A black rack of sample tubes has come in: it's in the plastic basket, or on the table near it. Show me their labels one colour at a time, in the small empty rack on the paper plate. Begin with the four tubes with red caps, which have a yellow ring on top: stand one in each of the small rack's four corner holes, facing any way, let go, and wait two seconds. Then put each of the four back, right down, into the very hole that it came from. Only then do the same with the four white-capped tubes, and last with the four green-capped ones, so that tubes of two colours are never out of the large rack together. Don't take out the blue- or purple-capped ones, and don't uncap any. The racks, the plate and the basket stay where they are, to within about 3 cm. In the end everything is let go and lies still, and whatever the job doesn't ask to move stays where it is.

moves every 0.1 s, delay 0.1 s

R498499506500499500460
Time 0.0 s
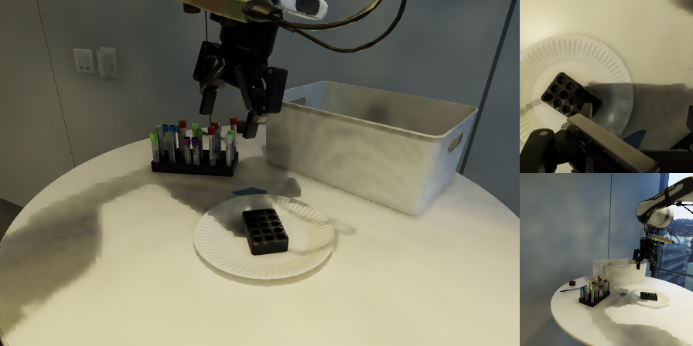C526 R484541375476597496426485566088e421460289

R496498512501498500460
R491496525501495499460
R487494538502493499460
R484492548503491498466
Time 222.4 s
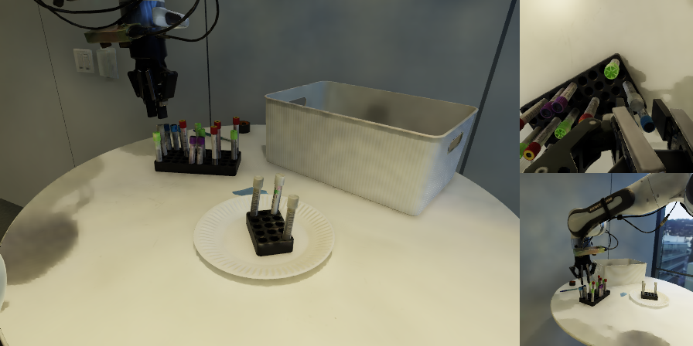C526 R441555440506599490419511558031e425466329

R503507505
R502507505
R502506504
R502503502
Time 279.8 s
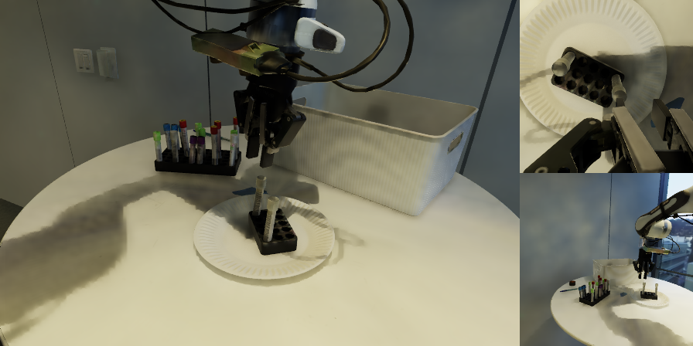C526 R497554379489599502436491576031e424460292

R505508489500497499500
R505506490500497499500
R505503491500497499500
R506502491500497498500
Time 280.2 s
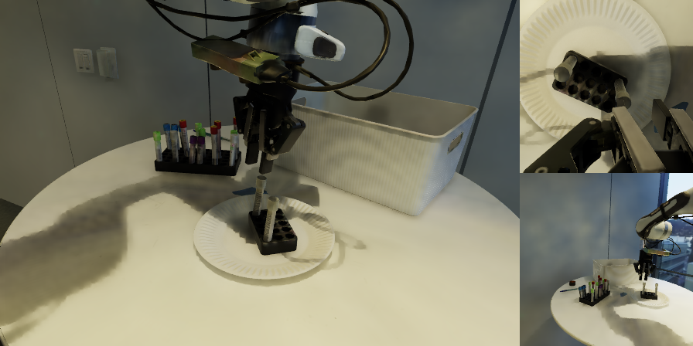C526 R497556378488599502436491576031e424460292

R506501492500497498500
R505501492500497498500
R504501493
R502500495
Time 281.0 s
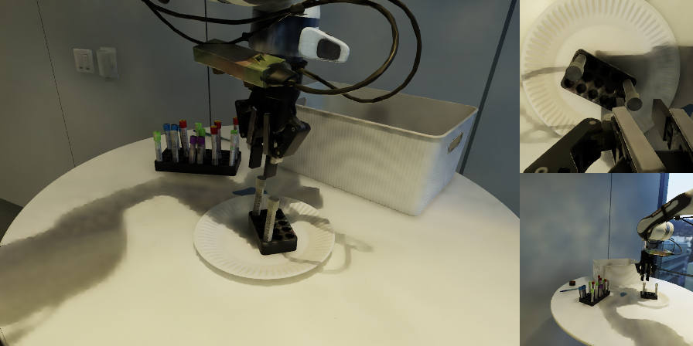C526 R498556375490599501434492574031e424460291

hold
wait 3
R501504501
R501509501
R500515501
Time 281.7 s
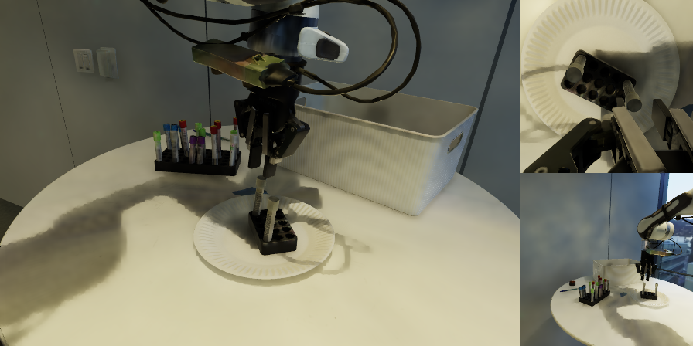C526 R498557375490599502433492574031e423460291

R500520501
R501521501
R501520501
R502514501
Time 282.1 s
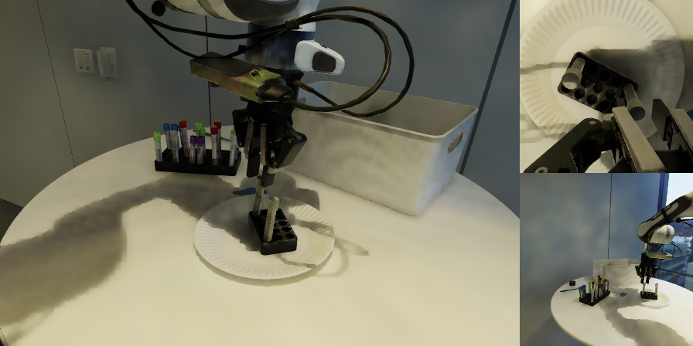C526 R497562375490600502434492574031e424460291

R502509502
R503505502
R503503502
R503502502
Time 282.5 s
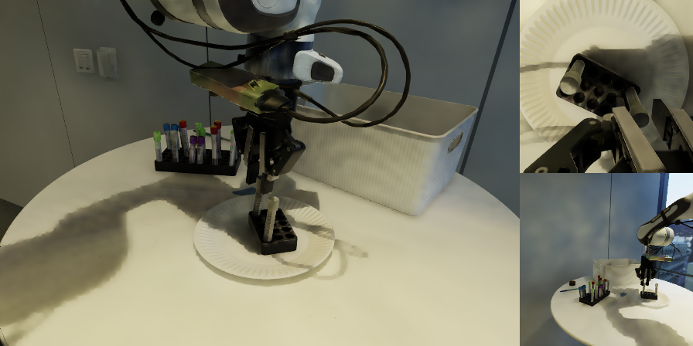C526 R497563375490600502434492574031e424460292

R502501502
R502500503500500501470
R502499503500500501470
R501498503500500501473
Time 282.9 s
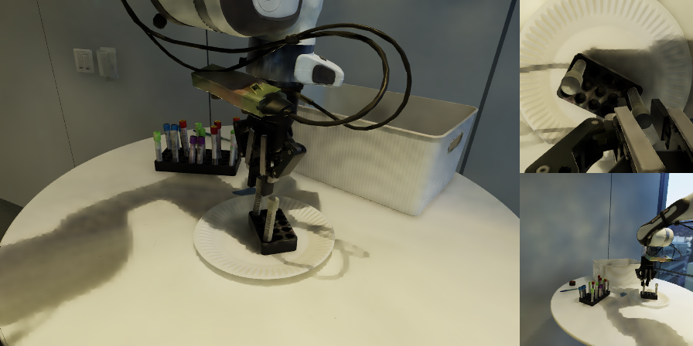C526 R498564375490600501433493574017e425460293

R500498502500501501483
R498499501500501501484
R498499501500501501484
R497499500
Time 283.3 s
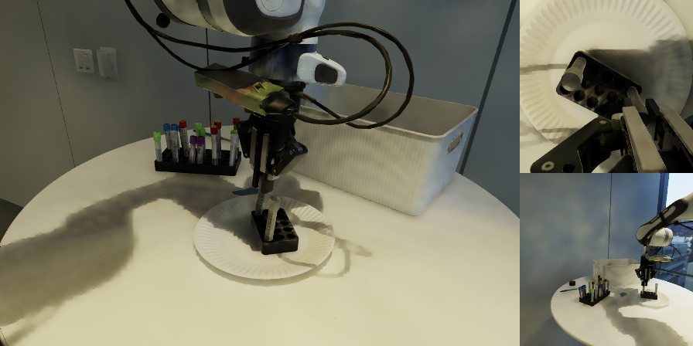C526 R499564376490600501434493574017e425460294

R497499500
R498499499
R498499499
R495494497499500501490
R492488496498500502490
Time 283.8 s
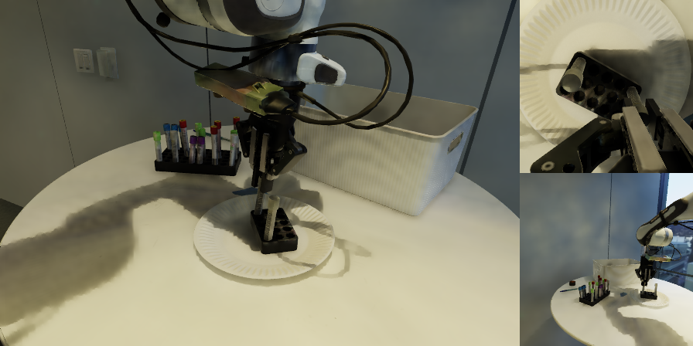C526 R498564376489599501434492575017e425460294

R493484497
R495482498
R497479499
R497476499
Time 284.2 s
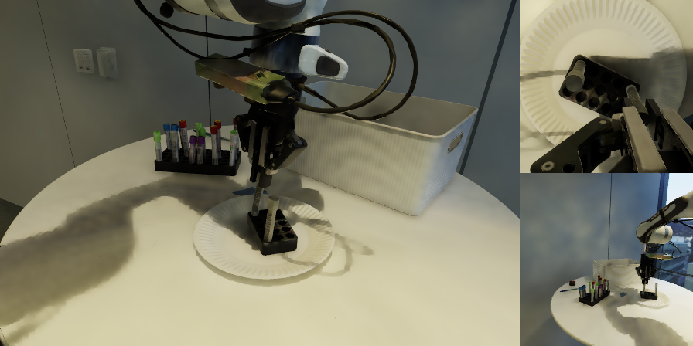C526 R498560375488599499434492575017e425460293

R495472506
R492468513
R488468525
R485469534500502498490
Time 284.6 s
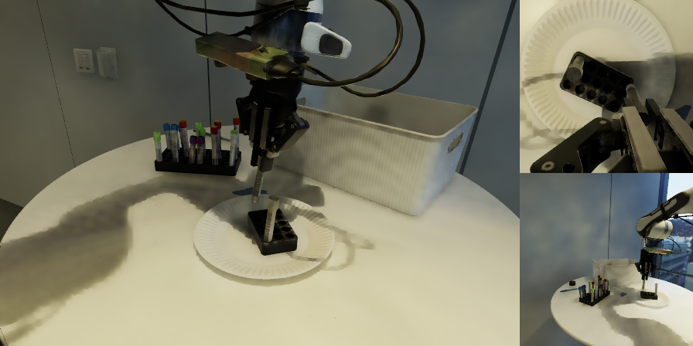C526 R497552378487599500433491574017e424460293

R485474536500502498490
R485478539499503498490
R487481541498503498490
R488482544498503497490
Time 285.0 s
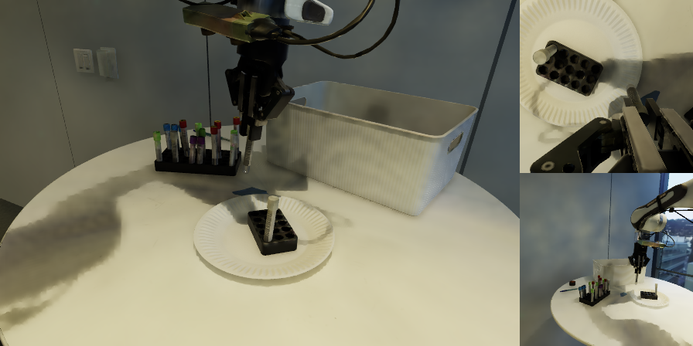C526 R493545387489599501434491574017e424460295

R492488534498503498490
R492489535498503498490
R491488536498503498490
R490485541499503497490
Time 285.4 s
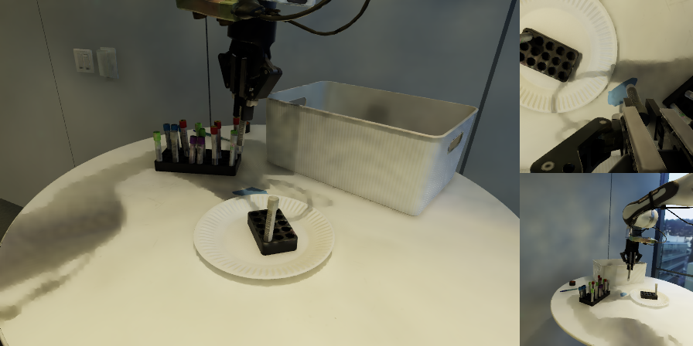C526 R489540399491600501435493575017e426460301

R491488533499503498490
R491489535498503498490
R490489537498504497490
R489487543498504497490
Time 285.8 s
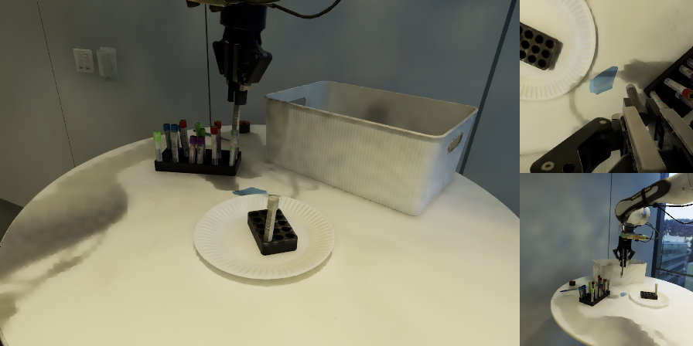C526 R486536409493600501435495576017e428461307

R491490535499503497490
R491492537499503497490
R492493539498503497490
R490492543498503497490
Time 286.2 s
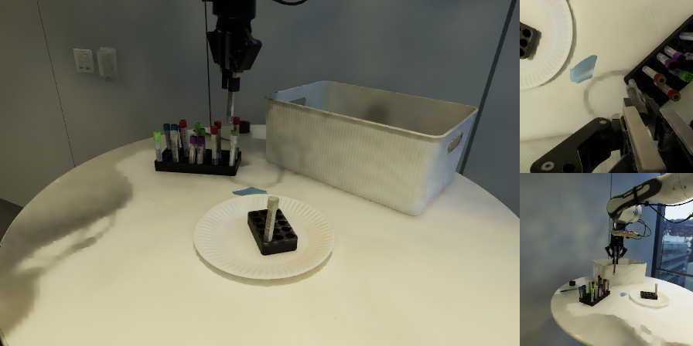C526 R483533420495600501437496577017e429462313

R493494535498503497490
R492500538498503497490
R493504539498503497490
R491507544498503496490
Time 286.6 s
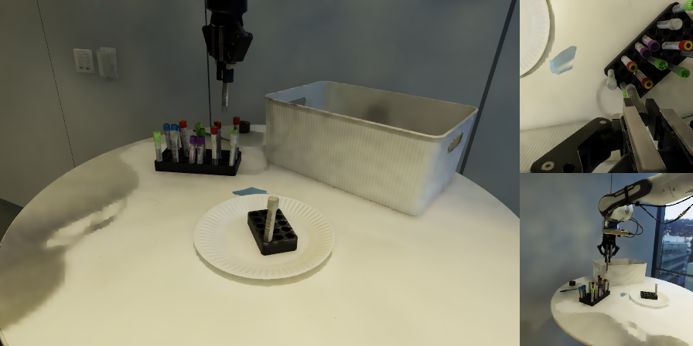C526 R479532429496600501437496578017e431464320

R492518542498503496490
R493528538498503496490
R497532531499503496490
R502535522500502496490
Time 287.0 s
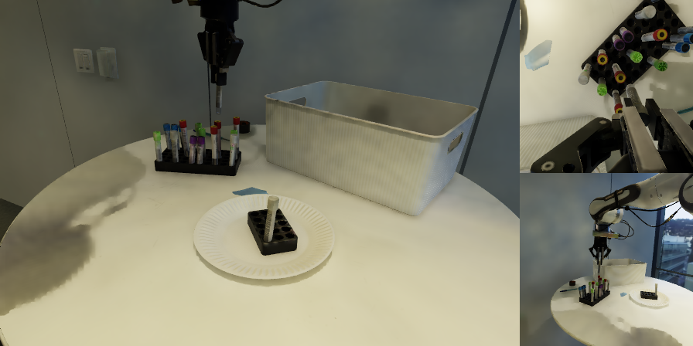C526 R475537440496600500438498579017e432467329

R505534515500502495490
R505530509500502496490
R504527505501502496490
R502523502501501496490
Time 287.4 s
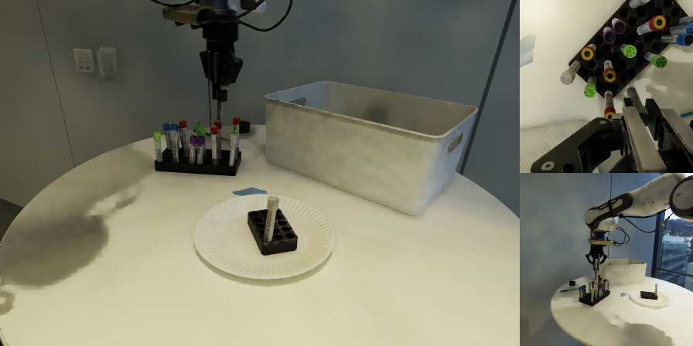C526 R475547445496600499439499579017e433469334

R502517501501501496490
R501514500501501496490
R501512500501501496490
R501513500501501496490
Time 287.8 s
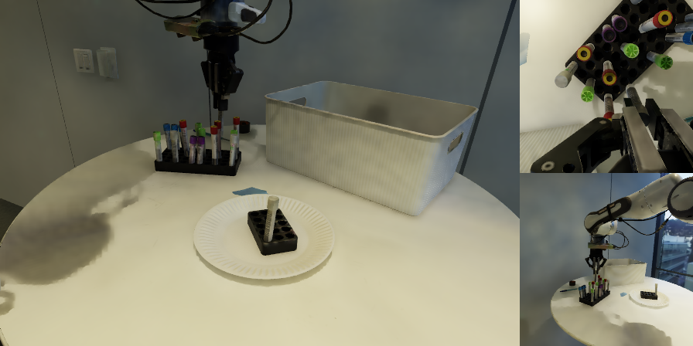C526 R476552445496600499439499579017e434470335

R501514500501501496490
R502514500501501496490
R502514500501501496490
R502511500501501496490
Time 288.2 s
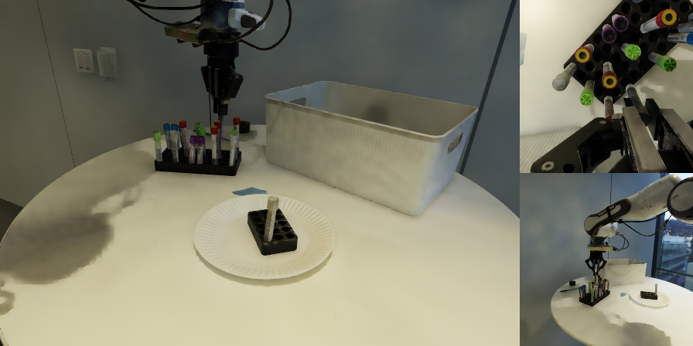C526 R475554445496600499439499579017e434470335

R501508500501501496490
R501505500501501496490
R501504500501501496490
R502503500501501496490
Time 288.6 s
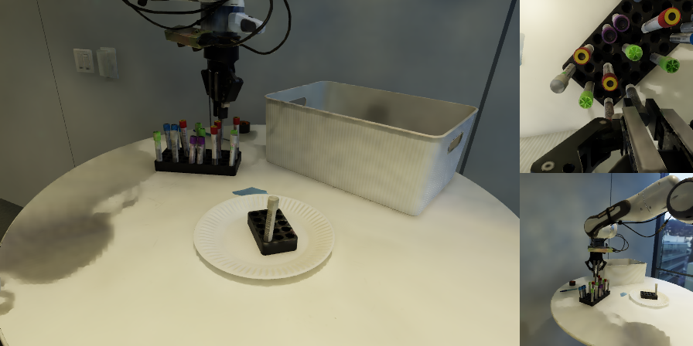C526 R475556445496600499439499579017e434470336

R502503500501501496490
R500503499501501497490
R499501498
R499499497
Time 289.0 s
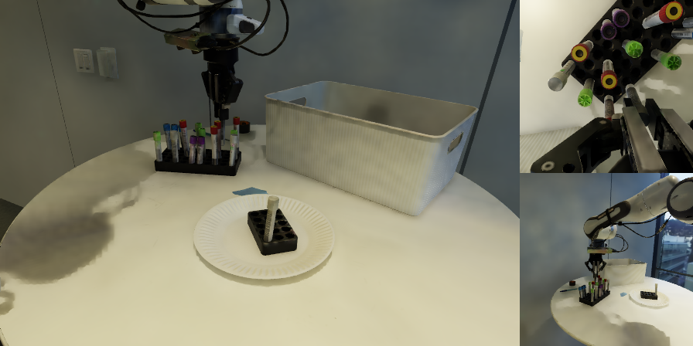C526 R476557446499600499440500580017e434470336

R500497496
R500496496
R500497497
R500499498
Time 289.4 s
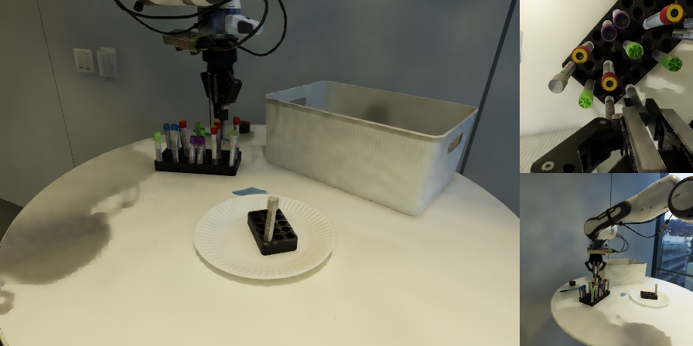C526 R476556445500600500440500580017e433470335

hold
hold
R501501501
R501501502
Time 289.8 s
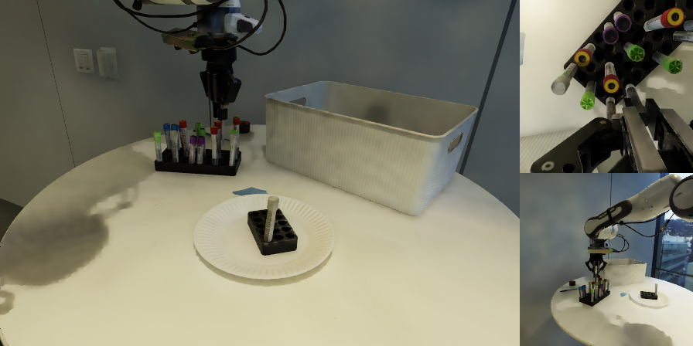C526 R476556445500600500440500580017e433469334

R501500502
R501500502
R501500502
R501500502
R501500502
R501500502
R501500502
R501500502
R501500502
R501500502
R501503501
R500506500
R500508499
R499511499
R499512499
R498512498
R498509497
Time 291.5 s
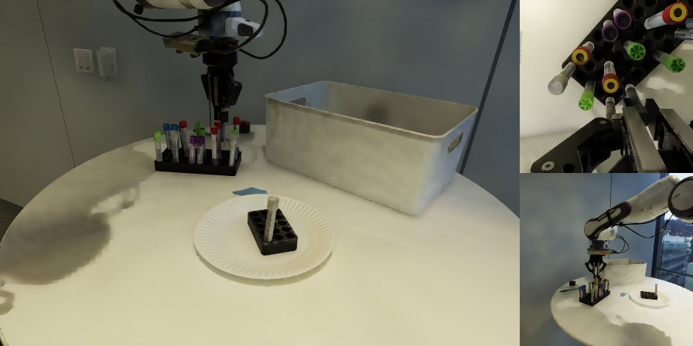C526 R476559445500600500440500580017e433470335

R498506497
R498503497
R498502497
R498502497
R498502497
R498502497
R498502497
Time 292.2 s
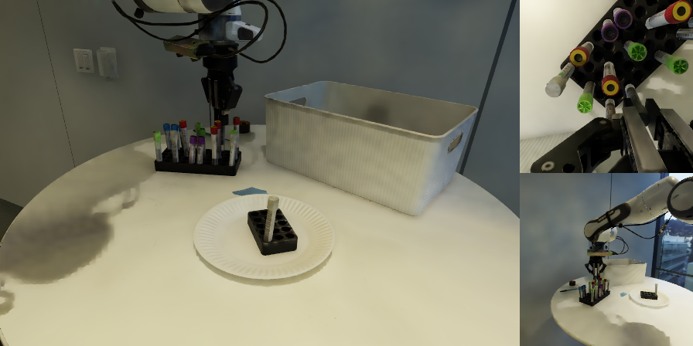C526 R476560445500600499440500580017e434470335

R498503497
R498505497
R499505498
R499506498
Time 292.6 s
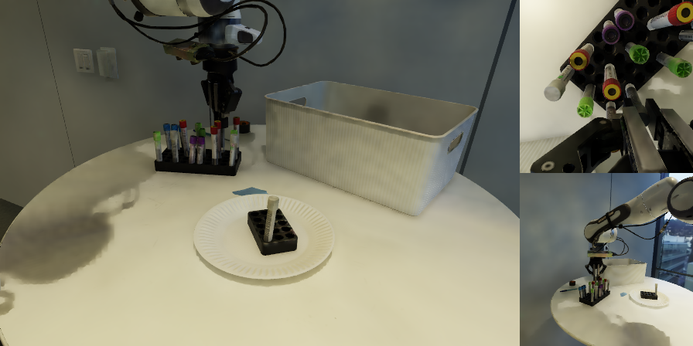C526 R476562445500600499440500580017e434470335

R499506499
R499506499
R499505499
R499505500
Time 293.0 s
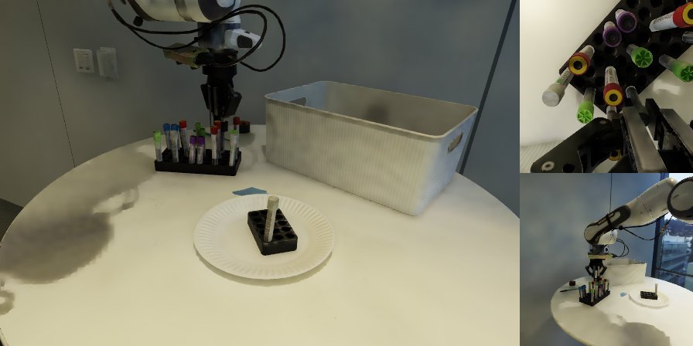C526 R476564444500600500440500580017e434470335

R499503500
hold
hold
hold
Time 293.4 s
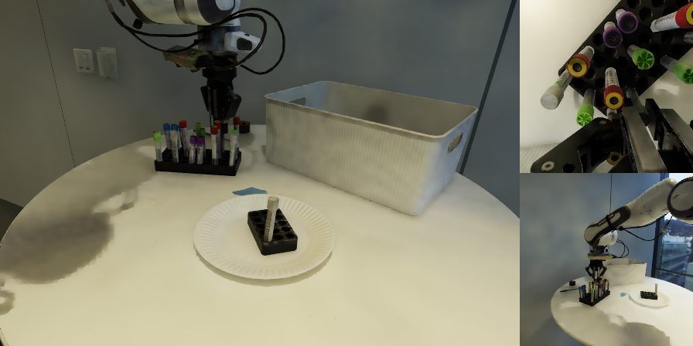C526 R476565444500600500440500580017e434470335

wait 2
R500500500500500500514
R500500500500500500514
R500500500500500500514
R500500500500500500506
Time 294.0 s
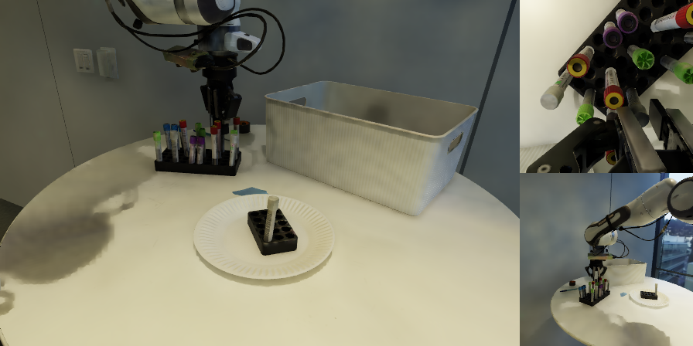C526 R476565444500600500440500580028e434470335

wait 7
R499493499
R499487498498500501500
R499479498
R499472497
R500463494
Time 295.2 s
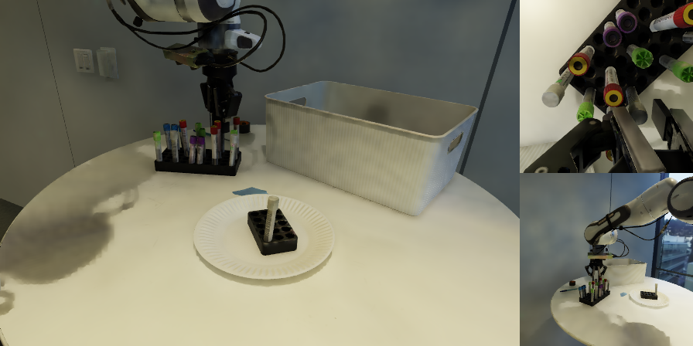C526 R476562445500600499440500580031e433470335

R501456490
R506453474499501501500
R512453458499502501500
R516463447498503501500
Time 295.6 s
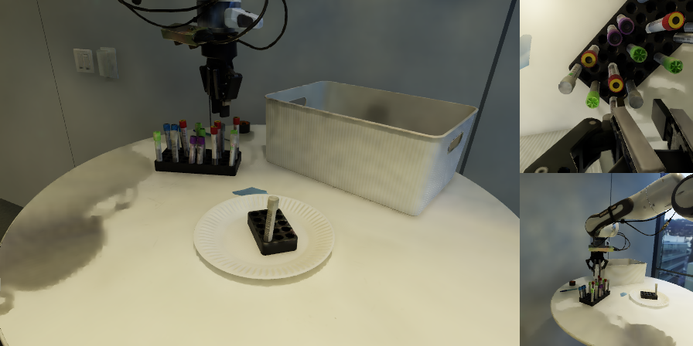C526 R477550441500600499441500581031e432468330

R516474442498502501500
R514485440498502501500
R508493454
R507497454498500502500
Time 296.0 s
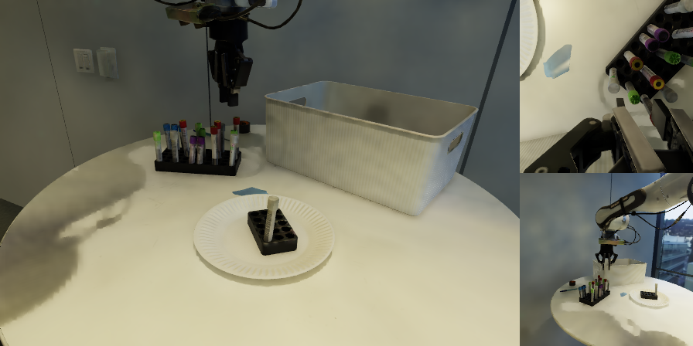C526 R482544427499600499445500583031e431464321

R508499453499500502500
R511499448499501502500
R509498458
R509499457500501501500
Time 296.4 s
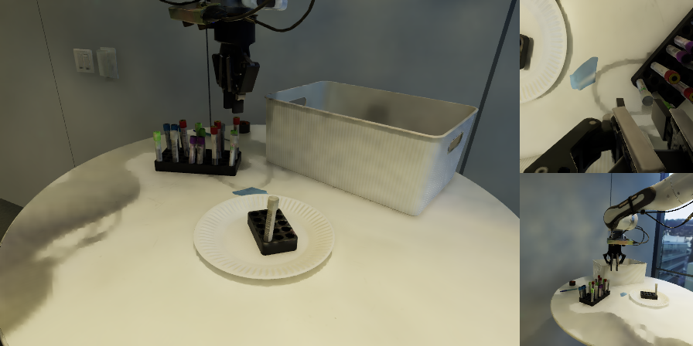C526 R486544416497600498447500585031e429462313

R509501456500501502500
R512503452500501502500
R510502462
R510502461501501501500
